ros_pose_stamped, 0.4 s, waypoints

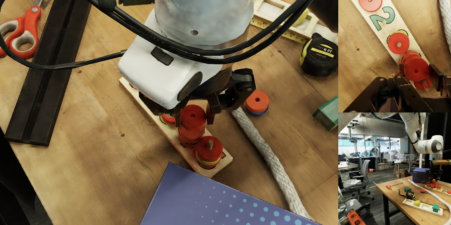R 715 -22 75, -2 -1 -100, -80 60 1, 36. Camera 911 149 571, -31 -35 -88, -75 66 0
pose: {position: {x: 0.7152, y: -0.0217, z: 0.0754}, orientation: {x: 0.447, y: -0.894, z: -0.001, w: 0.011}}
gripper: {position: 0.0356}

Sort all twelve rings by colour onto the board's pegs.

pose: {position: {x: 0.7190, y: -0.0185, z: 0.0699}, orientation: {x: 0.457, y: -0.890, z: 0.000, w: 0.002}}
gripper: {position: 0.0003}
